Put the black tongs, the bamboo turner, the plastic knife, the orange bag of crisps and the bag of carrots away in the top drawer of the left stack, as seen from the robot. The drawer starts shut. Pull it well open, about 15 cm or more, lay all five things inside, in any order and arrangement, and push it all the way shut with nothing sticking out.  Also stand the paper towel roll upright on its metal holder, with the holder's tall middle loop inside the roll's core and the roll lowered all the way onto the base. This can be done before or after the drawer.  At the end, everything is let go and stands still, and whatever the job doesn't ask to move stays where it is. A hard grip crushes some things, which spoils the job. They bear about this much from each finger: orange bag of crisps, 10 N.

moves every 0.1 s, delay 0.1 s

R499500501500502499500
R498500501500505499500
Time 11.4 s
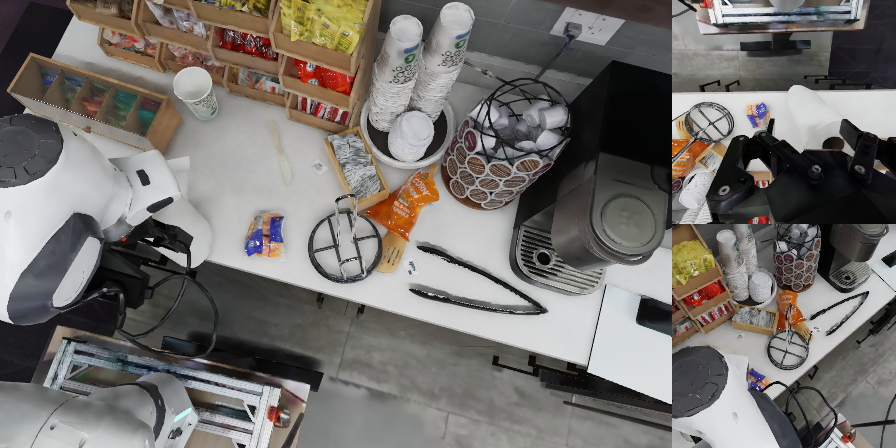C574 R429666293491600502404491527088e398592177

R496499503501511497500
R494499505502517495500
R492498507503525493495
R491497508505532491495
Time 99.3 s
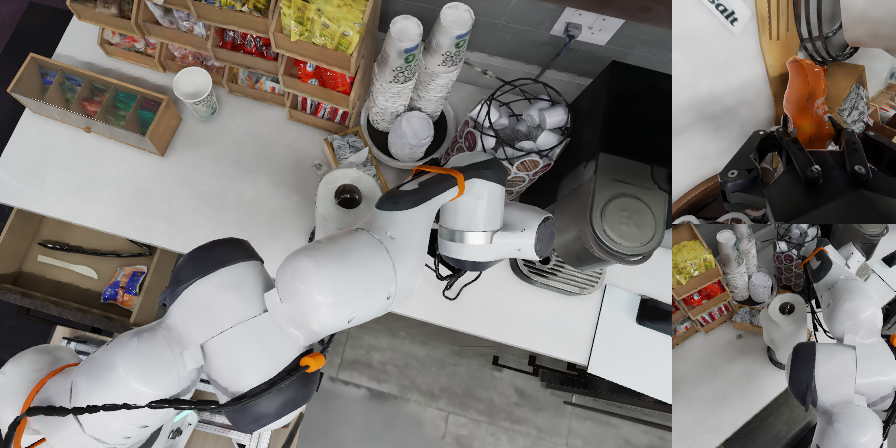C574 R541732330454578542428440535056e475626257

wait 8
R501493498
R502485496
R504477494
R505470491
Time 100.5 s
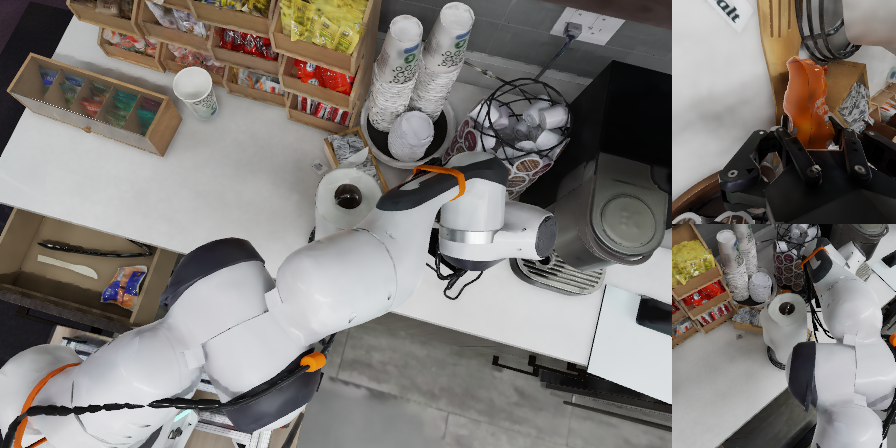C574 R542731331455579542428440535057e475626257

R504469489
R502469488
R500475490
R497481491
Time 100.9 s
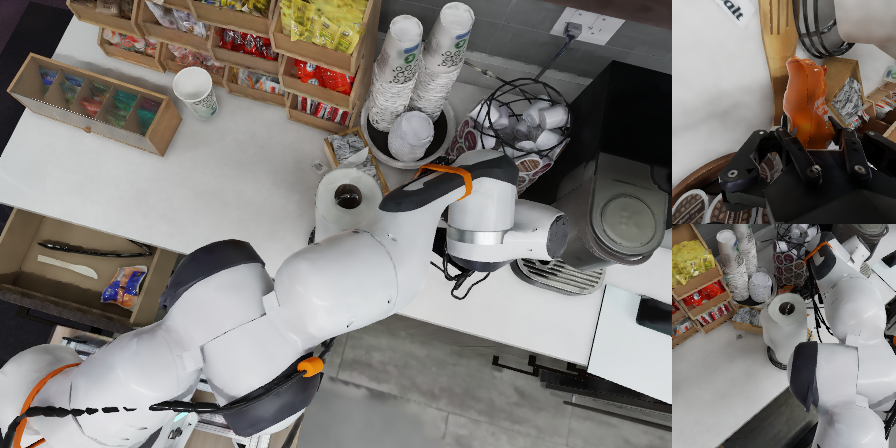C574 R544726330455578543427440534057e475625256

R496486492
R495488492
R495488492
R495488492
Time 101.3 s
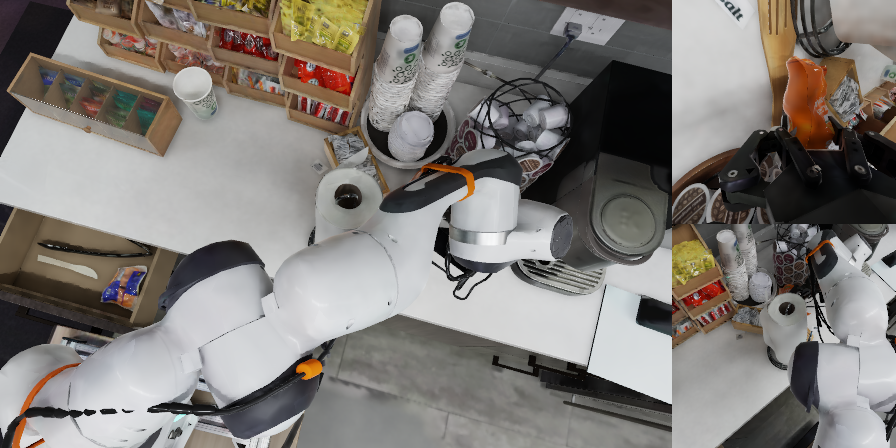C574 R545725330455578543427440534057e475625256

R496489493
R497492494
R497496495
R496500497
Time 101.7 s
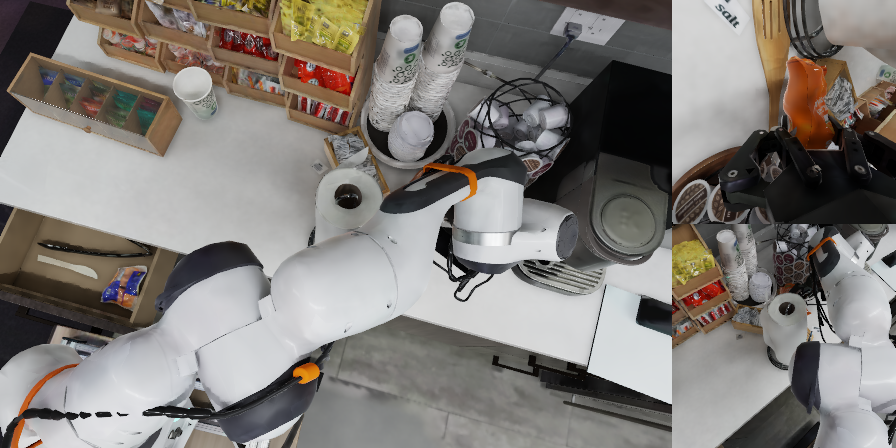C574 R544722329454578542428439535057e474623255

R496502498
R497503500
R499502501
hold
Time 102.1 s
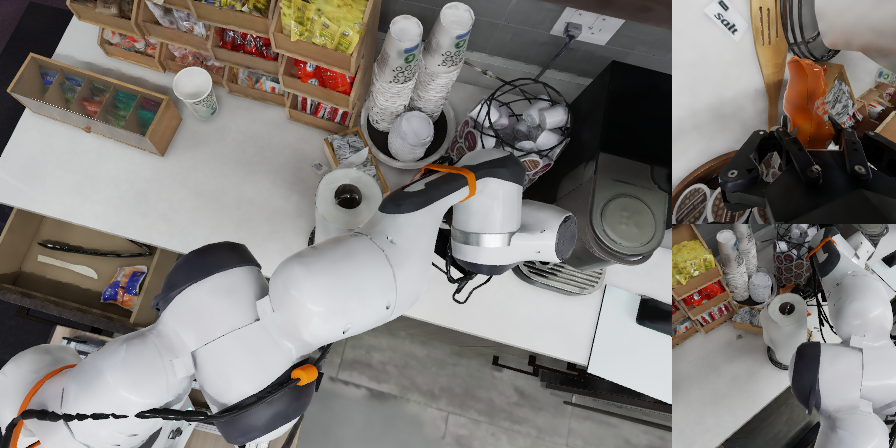C574 R543722328453578541429439535057e474622255

R502500502
R502500502
R502500502
R502501502
R501501502
R501501502
R501501502
R501501501
hold
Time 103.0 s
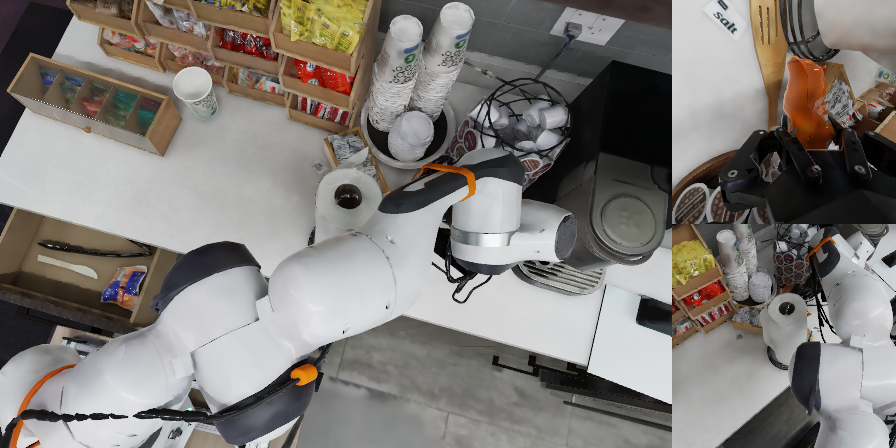C574 R543722328454578542429439535057e474622255

hold
hold
R506490495499496498500
R511479489497493496500
R518456481496487493500
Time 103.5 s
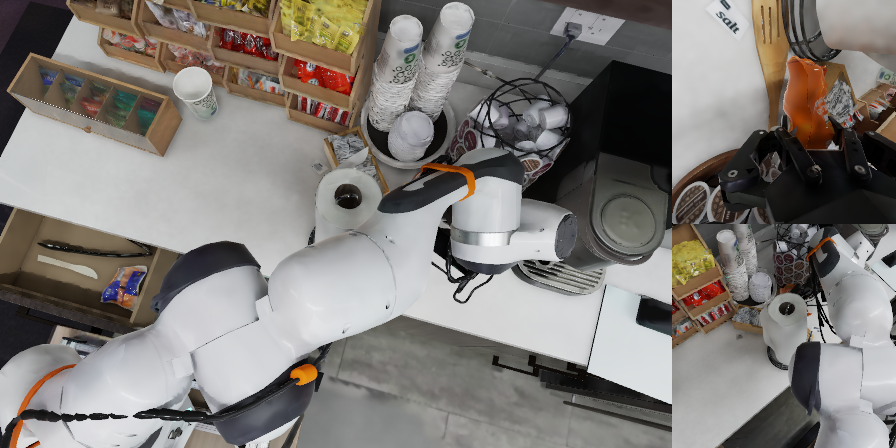C574 R544722327454579540427441534057e474622255

R522436474494483491500
R521420467493480490500
R518412464493479490500
R509409464492480491500
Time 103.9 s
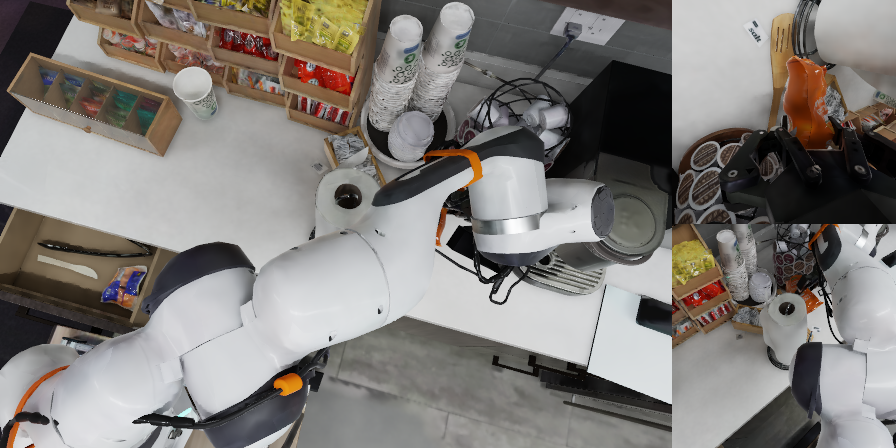C574 R550705321458586529417451525057e472618254

R503410464492480492500
R495412466492481492500
R490413467492482493500
R480415469492483493500
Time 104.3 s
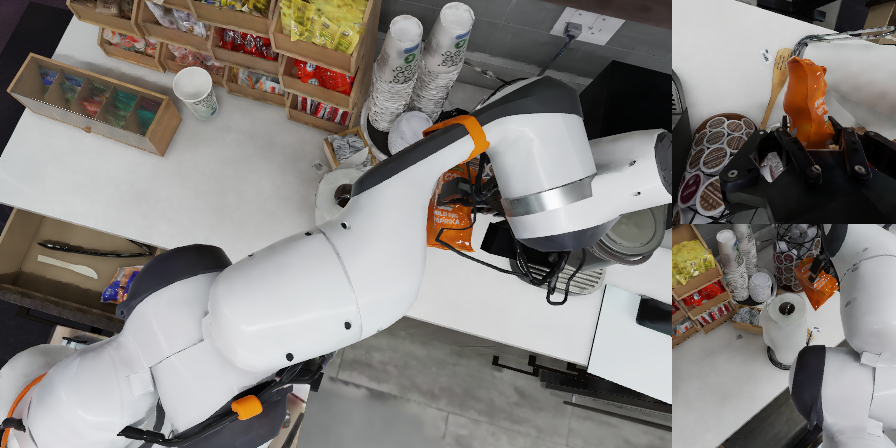C574 R551677311463592515409461511057e468611251

R473415471492483494500
R461419475492483495500
R452422478492483496500
R439431484492483497500
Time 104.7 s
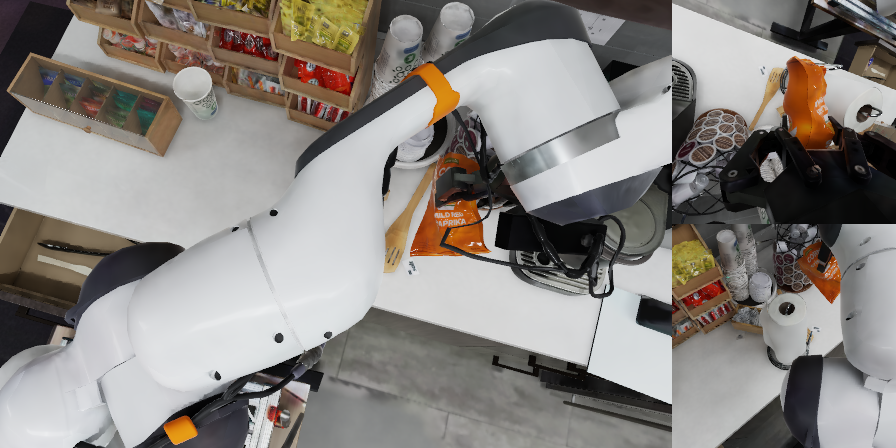C574 R543652303469595503405469497057e460602250

R428440489492483498500
R416454494493483500500
R408465498493484501500
R403480500494484502500
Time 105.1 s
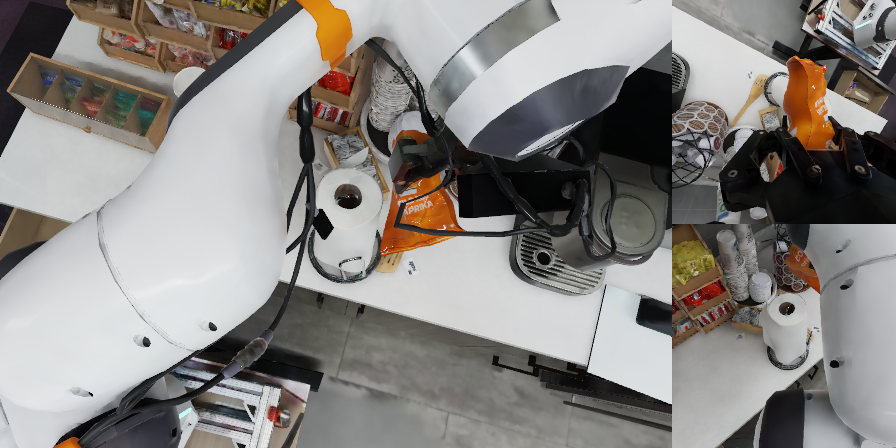C574 R524633303474596492405473483057e446591248

R400491500494484503500
R400504499495483504500
R401513499495483504500
R405523500496483503500
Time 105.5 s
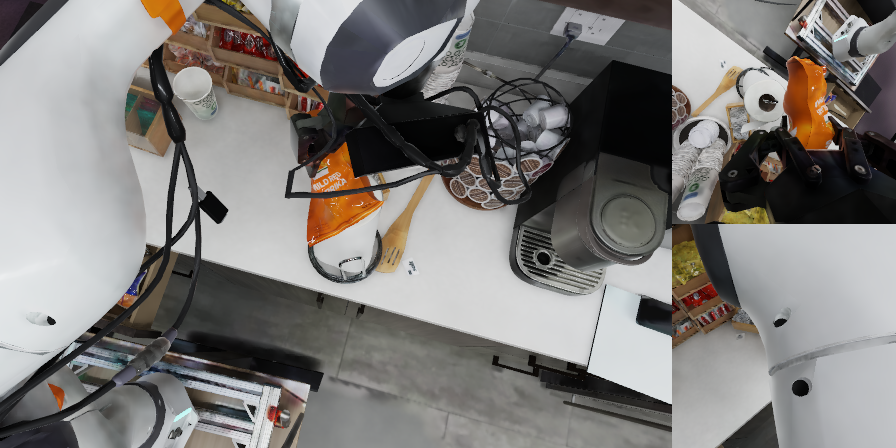C574 R496628307473595482411469468057e429582242

R409530501498483503500
R413536502499483503500
R415540502500483503500
R416543503501483504500
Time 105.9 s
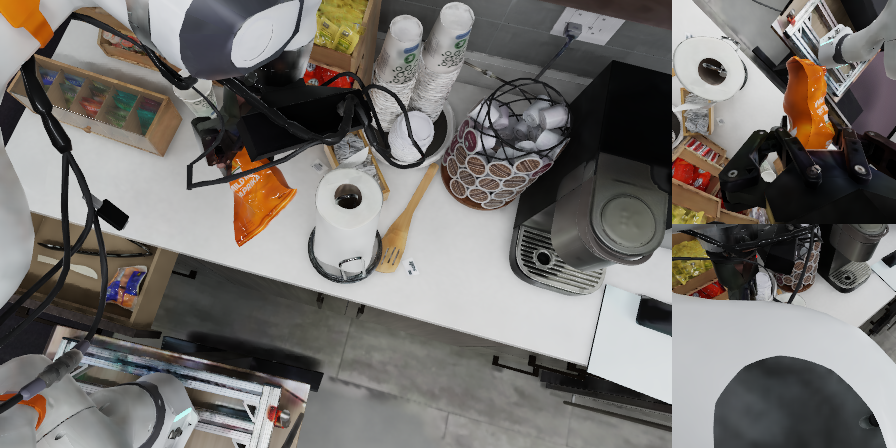C574 R468636309475593473419464453057e416578234

R417545505501483505500
R419546505502483506500
R421547506502483507500
R422547506503483507500
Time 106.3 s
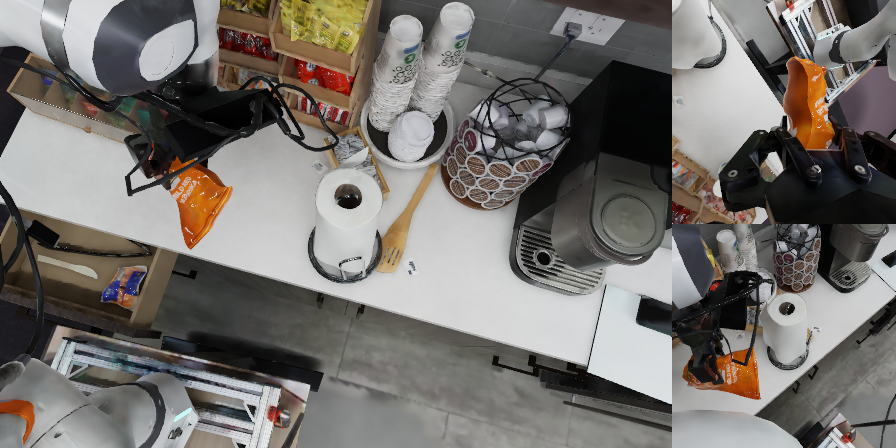C574 R442650312477591467431461439057e408577229

R422546506503483507500
R422546506503484507500
R421545506503484507500
R421544505503485507500
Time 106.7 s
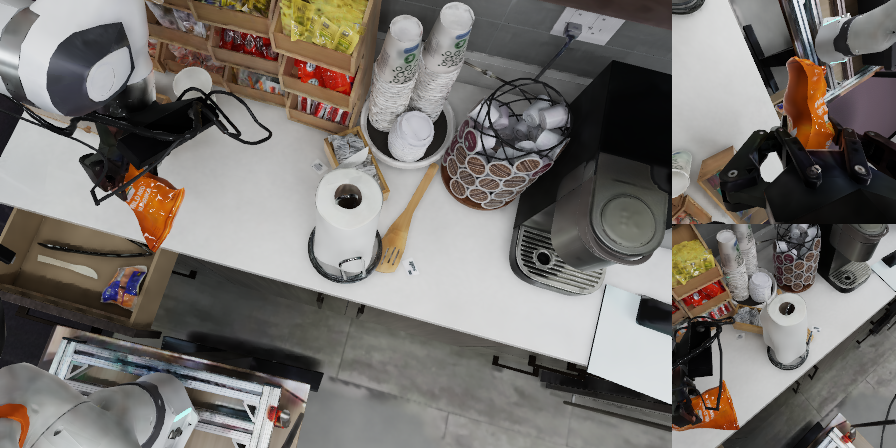C574 R418666313479590463446457427057e403577227

R421543504503486508500
R421543503503487508500
R421543503503487508500
R420544502503488509500
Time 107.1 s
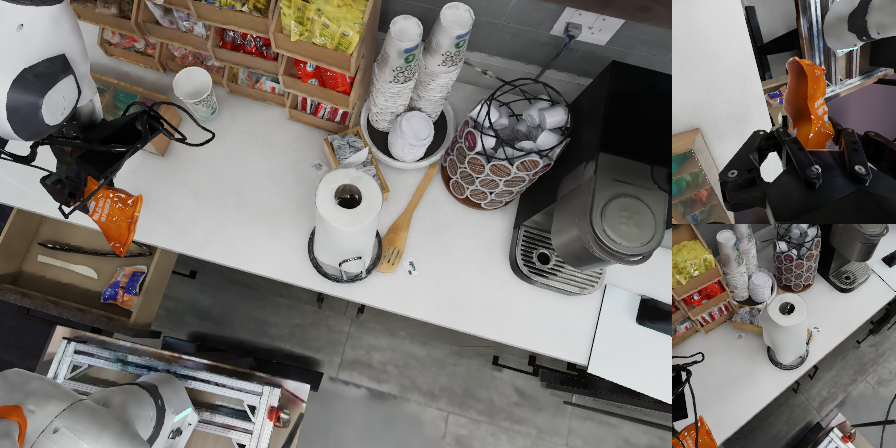C574 R395680313481590462461457419057e401577227

R418544501502488509500e505502525
R418545499502489509500
R417545497502490509500
R417547496503491508500
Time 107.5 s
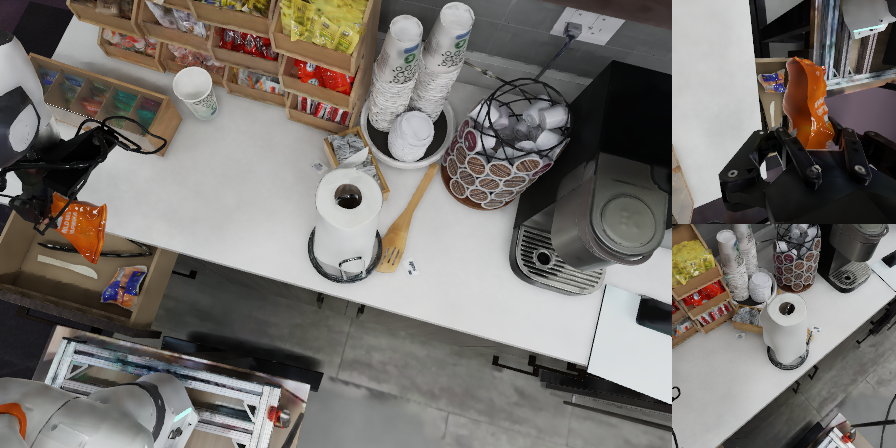C574 R372695310482591462476458412057e400578231

R417548495503492507500
R418551495503493505500
R418553494504494504500
R420556493505494502500
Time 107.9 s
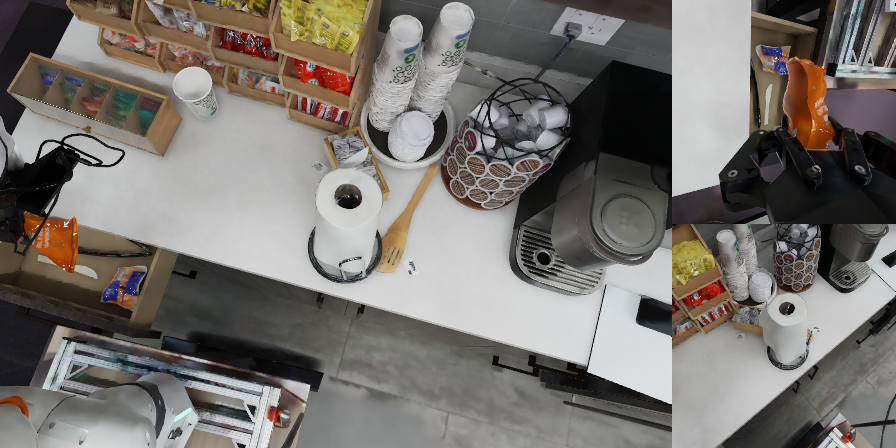C574 R349710307483592465488463408057e399580241

R423560493505494499500
R429564493505494498500
R432567494505495498500
R445569500503498499500
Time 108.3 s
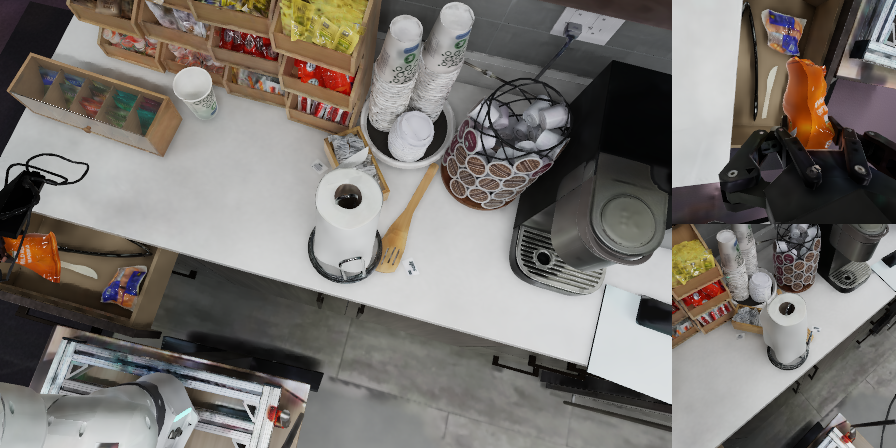C574 R330728301490596472498472404057e396585256

R458571505501501499500
R473570510499503500500
R482568513498504500500
R486561513498504500500
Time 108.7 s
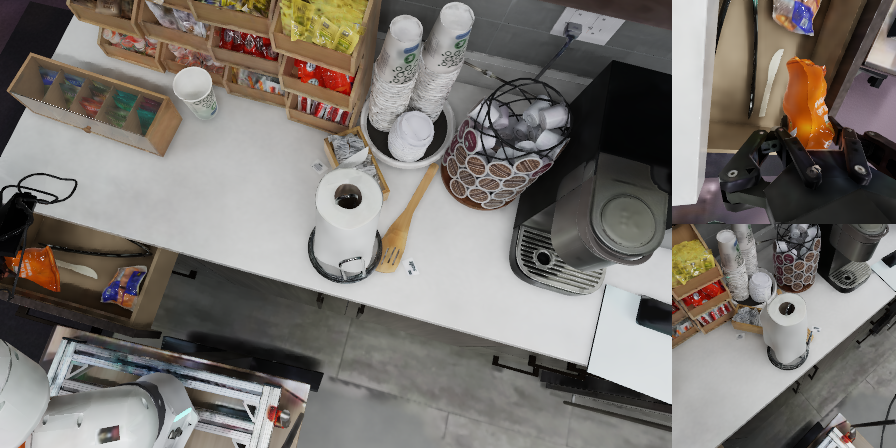C574 R320747298492597476502476403057e389595271

R487555511498504500500
R487548509499504500500
R487543508499504499500
R488536508499504499500
